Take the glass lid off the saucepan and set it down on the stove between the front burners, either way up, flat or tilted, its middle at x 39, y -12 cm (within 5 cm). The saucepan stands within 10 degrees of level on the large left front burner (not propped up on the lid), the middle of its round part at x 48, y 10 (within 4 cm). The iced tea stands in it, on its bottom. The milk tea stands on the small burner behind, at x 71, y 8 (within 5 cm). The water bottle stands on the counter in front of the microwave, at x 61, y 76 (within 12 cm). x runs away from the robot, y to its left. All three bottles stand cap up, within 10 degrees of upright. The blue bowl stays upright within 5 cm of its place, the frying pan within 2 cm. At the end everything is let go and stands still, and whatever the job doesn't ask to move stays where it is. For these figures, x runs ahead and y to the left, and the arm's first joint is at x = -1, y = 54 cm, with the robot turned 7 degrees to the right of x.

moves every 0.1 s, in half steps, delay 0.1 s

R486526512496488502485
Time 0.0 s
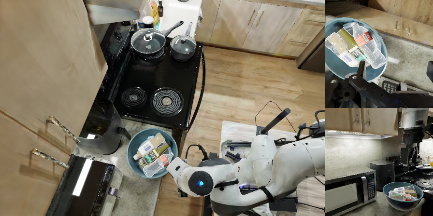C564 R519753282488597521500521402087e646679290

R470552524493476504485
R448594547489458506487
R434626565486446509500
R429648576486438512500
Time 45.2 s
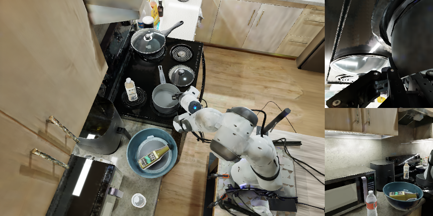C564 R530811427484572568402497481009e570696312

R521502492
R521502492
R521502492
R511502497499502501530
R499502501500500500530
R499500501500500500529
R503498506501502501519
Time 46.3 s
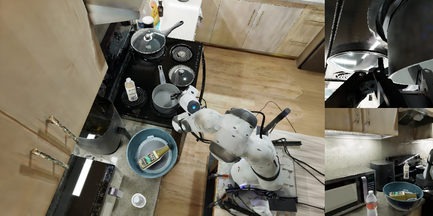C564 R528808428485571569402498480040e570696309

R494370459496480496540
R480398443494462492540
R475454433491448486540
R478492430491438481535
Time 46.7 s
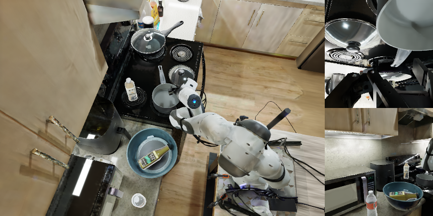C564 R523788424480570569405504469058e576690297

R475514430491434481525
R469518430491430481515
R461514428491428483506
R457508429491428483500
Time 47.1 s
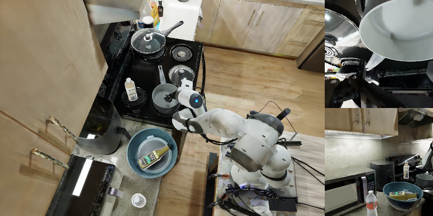C564 R516789416471575559421516441088e586684301

R458504422491428483500
R460500416491428483500
R459496404492428485500
R460494394491428483500
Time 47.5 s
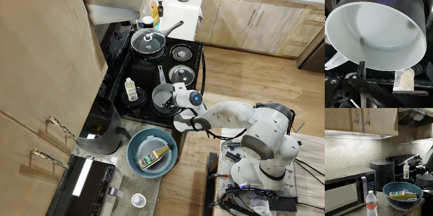C564 R508794404462581544450522416088e595681309

R463498375489430482500
R467506362489430482500
R472512348488432481500
R477516337487434479500
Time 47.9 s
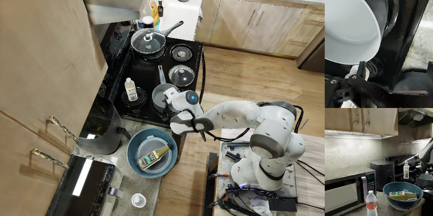C564 R499796383459588523491521403088e600679310

R481518329487438479500
R486518325485440481500
R490518323485444481500
R491518325485446481500
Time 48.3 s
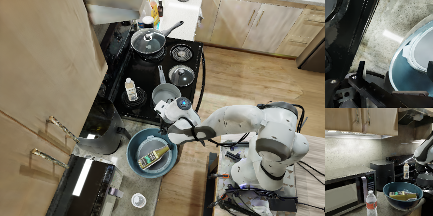C564 R494800360465594507520514403088e602678308

R494518330485452484500
R496518335485456484500
R498514367487464488500
R501510397490472490500
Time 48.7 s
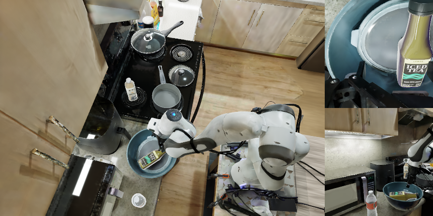C564 R492803333475597493545505411088e601678305

R502506445491484495500
R503504476494494497500
R504502493
R503502497
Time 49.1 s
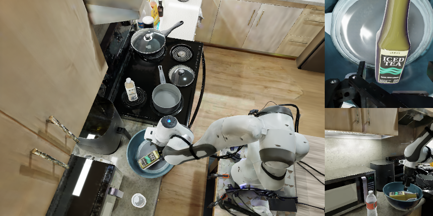C564 R492804324480597489553501415088e600678303

R504502498
R504502498
R504502498
hold
hold
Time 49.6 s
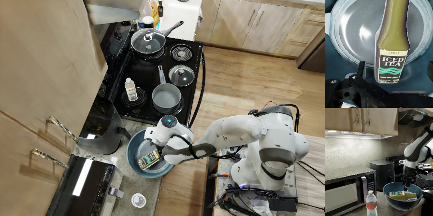C564 R492804324480597488553500415088e600678303

hold
R501500496
R501500496
hold
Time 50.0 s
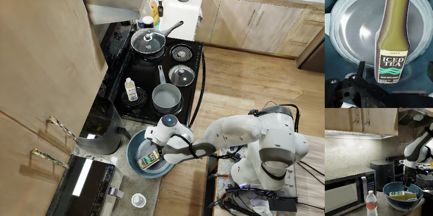C564 R492804324480597487553500415088e600678303

hold
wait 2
R499534501499502499500
R494566500499504499500
R490590502
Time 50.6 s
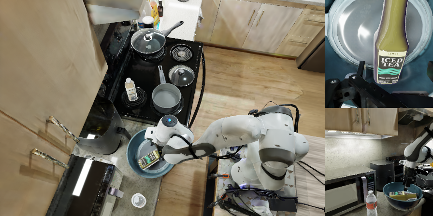C564 R493807323480597485552497415088e598679303

R485602505501504499500
R482598502
R477586504
R475556507
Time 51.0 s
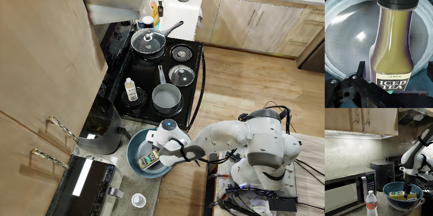C564 R493819322482597484550495414088e590682301

R476530511
R478510512
R481500512
R482496511
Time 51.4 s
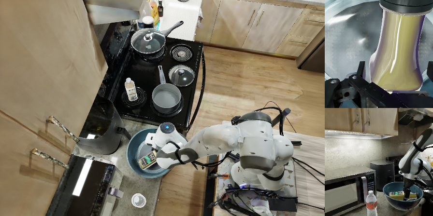C564 R492825322483597485550496414088e585685300

R486498509
R489500506503500503460
R493502504503500503460
R496504502503500500460
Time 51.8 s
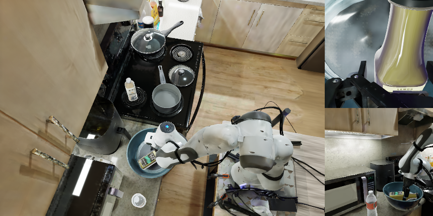C564 R491824323481597486550497414079e584685301

R499504501501500499460
R500504503501500499460
R500504503501500499460
R500502503500500500460
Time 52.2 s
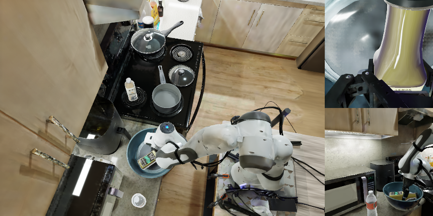C564 R490824323480597486550498414064e584685301

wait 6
R501468501501500499490
R501434501503498497490
R503392508507498493490
R507354510505500491490
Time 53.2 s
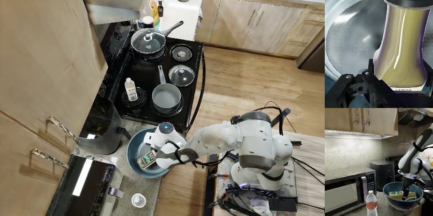C564 R490823324482598489552499415064e585684301

R513328539516498482490
R522320567526494475490
R532332604537492463490
R537350628544490459490
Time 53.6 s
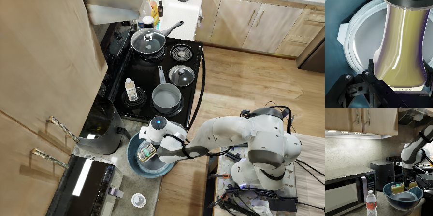C564 R491806333493600499557503418064e593681303

R536366643551490454490
R533376652554490451490
R529386659554492451490
R525392663555492450490
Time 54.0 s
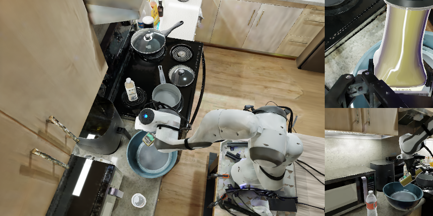C564 R498789355515596523565508424064e593681304

R527402670555492450490
R530408673553490449490
R533418676549492447490
R536424678546494447490
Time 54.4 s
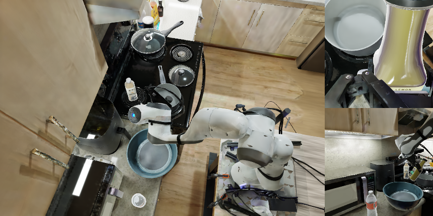C564 R503779380535580548572510431064e584685305

R540430680545494449490
R542434681544496450490
R537456660539498455490
R530476638535498459490
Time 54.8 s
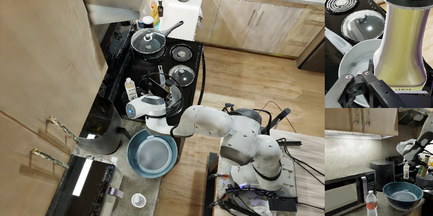C564 R511776407550558564576505435064e573693308

R514510593527498471490
R500538555521498481490
R488554527514498491490
R482560513514498497490
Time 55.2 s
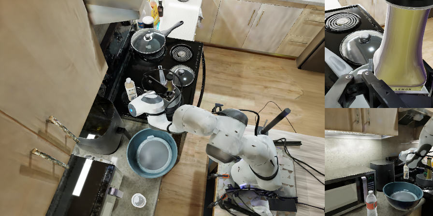C564 R516785422558544569577498436064e564702312

R480540506513500501490
R482522505511500505490
R483502506510500507490
R485496505509500508490
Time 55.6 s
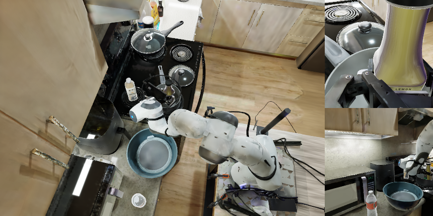C564 R516797422559540570577496437064e558709313

R486506503509502508490
R487518502509500508490
R487516502507500507490
R487516502506500508490
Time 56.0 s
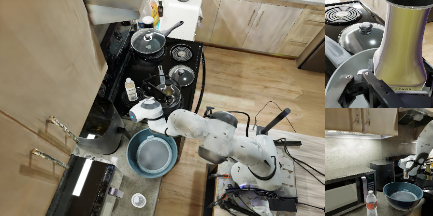C564 R516797423559539570577497437064e558709313

R489516500506500508490
R489516500506500508490
R489516500506500508490
R489516500504500507490
R489516500504500507490
R489516500504500507490
R493510502502500504524
R499504501500500500524
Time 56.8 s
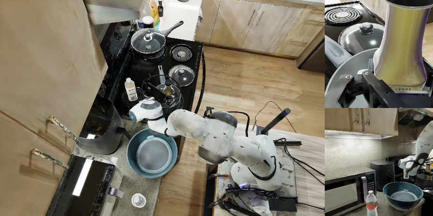C564 R516797423559539571577497437064e558710313

R499504501500500500524
R497498503500500500516
R477474484501498501507
R459452465
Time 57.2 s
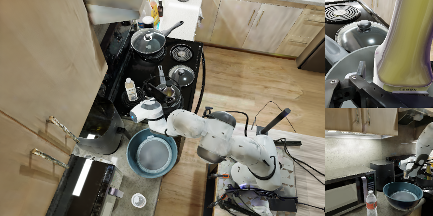C564 R517800423560539570577496436088e557711314

R441424443
R435400423
R442378418
R452368422
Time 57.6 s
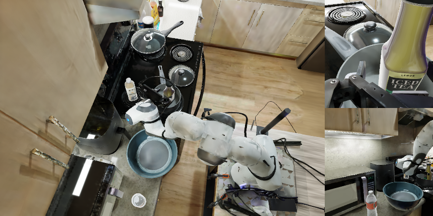C564 R507792417558538572579496438088e557710311

R473378442499504504500
R487396458499506504500
R502428472499506504500
R508454477497506503500
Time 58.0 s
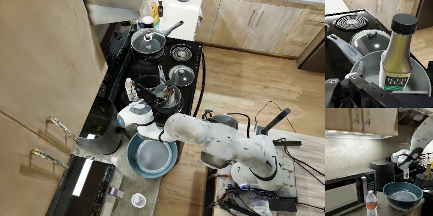C564 R503780412558538572579497438088e559707309

R509470478
R508476480
R506476481
R505476480
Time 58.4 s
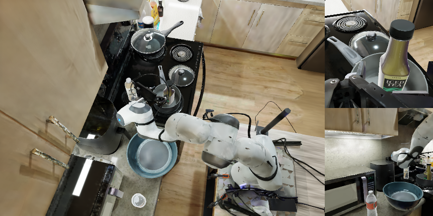C564 R503778411559538571578496438088e560706308

R504478481
R502482486
R501490490
R503498494
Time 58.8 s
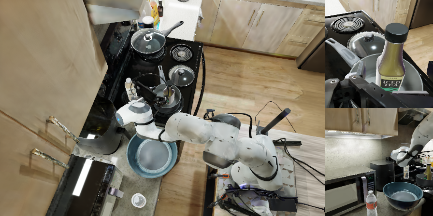C564 R503775409559539570577497436088e560705308

R504504498
R504506501
R504506501
R501504501
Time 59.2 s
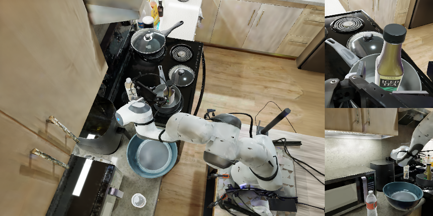C564 R503774409559539570577497436088e561704308

hold
hold
hold
hold
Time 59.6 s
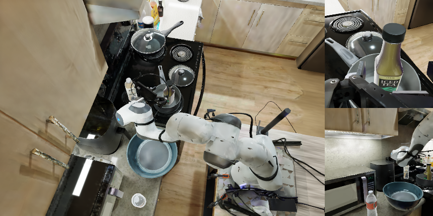C564 R504775409560539570577496436088e561704308

hold
hold
hold
hold
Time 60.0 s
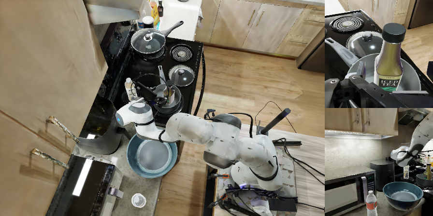C564 R504775409560539570577496436088e561704308

hold
hold
hold
hold
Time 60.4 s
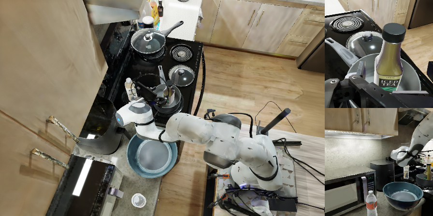C564 R504775409560539570577496436088e561704308

hold
hold
